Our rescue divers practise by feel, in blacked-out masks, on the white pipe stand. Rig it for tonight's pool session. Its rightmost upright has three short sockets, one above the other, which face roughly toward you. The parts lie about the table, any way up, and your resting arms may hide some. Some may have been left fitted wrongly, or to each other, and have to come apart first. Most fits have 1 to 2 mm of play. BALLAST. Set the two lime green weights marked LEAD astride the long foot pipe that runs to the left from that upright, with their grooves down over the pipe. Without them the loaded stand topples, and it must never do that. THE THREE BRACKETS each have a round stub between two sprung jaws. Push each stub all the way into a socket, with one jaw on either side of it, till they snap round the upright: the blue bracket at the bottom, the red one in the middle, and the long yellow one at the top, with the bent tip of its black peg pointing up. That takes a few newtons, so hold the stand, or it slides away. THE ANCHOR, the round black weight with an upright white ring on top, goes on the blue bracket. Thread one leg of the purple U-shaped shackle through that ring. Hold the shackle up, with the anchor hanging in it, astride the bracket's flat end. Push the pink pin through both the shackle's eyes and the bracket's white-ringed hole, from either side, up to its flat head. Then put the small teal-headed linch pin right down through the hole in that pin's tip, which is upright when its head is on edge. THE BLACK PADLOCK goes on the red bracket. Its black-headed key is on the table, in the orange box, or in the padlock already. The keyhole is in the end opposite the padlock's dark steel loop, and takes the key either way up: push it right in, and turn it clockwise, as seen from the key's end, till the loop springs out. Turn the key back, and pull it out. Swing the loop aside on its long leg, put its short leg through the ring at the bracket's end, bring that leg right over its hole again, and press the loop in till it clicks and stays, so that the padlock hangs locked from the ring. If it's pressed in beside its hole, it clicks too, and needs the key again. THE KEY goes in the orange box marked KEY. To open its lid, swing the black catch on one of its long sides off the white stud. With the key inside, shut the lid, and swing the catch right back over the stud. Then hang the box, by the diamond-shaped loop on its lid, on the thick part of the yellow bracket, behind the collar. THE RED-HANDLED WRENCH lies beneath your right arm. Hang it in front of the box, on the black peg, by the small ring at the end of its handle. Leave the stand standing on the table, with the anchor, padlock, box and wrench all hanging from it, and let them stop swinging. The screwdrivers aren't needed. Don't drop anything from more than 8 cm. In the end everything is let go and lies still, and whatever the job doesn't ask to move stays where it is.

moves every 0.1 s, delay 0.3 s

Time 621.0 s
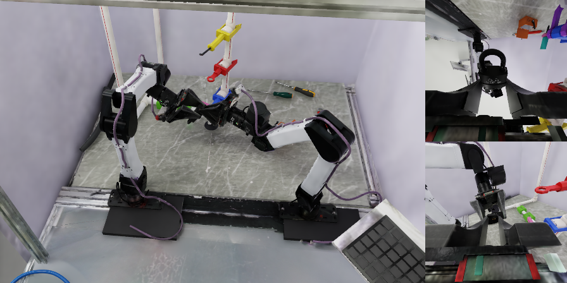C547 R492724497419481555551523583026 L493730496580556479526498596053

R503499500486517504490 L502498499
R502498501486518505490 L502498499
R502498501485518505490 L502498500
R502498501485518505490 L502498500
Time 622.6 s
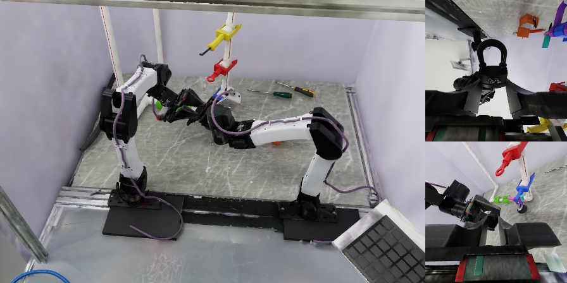C547 R494724496482512598581558508026 L494730496580555478527499596053

R497500500
R497500500
R497499500
R497499500
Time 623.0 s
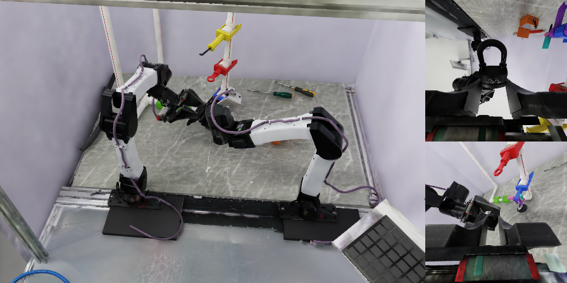C547 R494724496483512598581559507026 L494730496580555478526500596053

R497499500
R498500500
R498500500
R498500500
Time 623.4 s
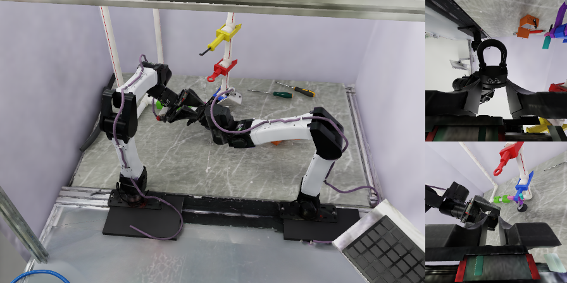C547 R494724496483513598580559507026 L494730496580555478526500596053

R499500501503493499490
R500499501507487497490
R500499500512481496490
R499499498515478495490
R499498498517477494490
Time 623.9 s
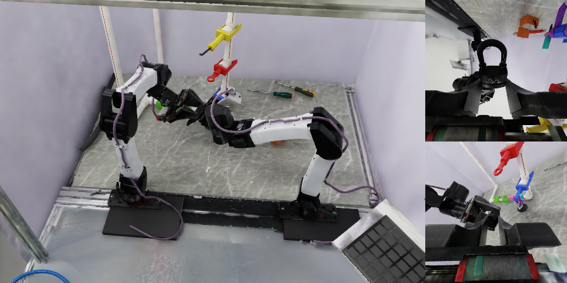C547 R494724496479511597580559510026 L493730496580555478526500596053

R499498499518477493490
R499499498518477493490
R499499498518478493490
R499499498518479493490
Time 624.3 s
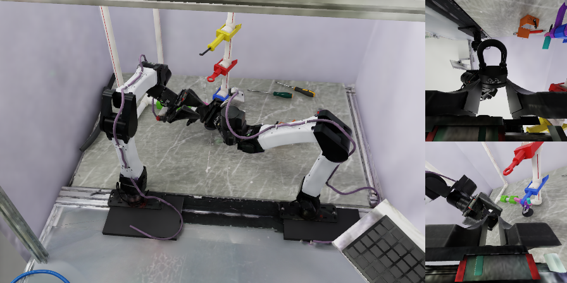C547 R494724496458501591577554535026 L493730496580555478526500596053

R499499497517479494490
R500499497517479494490
R500500496516480494490
R500500495516480495490 L501500498
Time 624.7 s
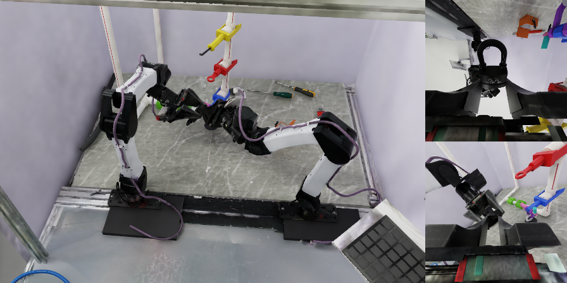C547 R493724497440490579569544558026 L493730496581555479526499597053

R500500495516481495490 L501500498
R500500496516481495490
R500500496516481496490
R500500496516481496490
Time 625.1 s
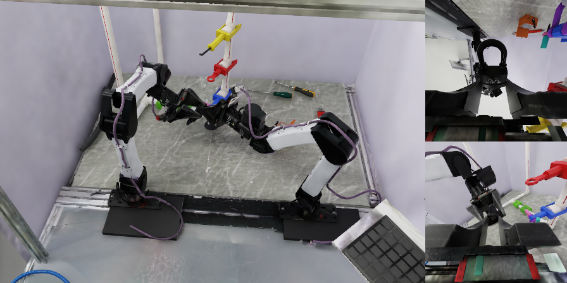C547 R493723497424484563557532576026 L493730496581555479526499597053

R500500496516481496490
R500500496516481496490
R500500498516482496490
R499500499512488497490
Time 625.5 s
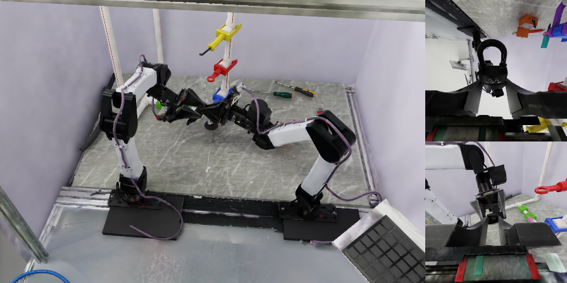C547 R493723497412480544540519590026 L493730496581555479526499596053

R499500500508494498490
R500500501504499499490
R500500503 L499501502
R500500504 L499501503
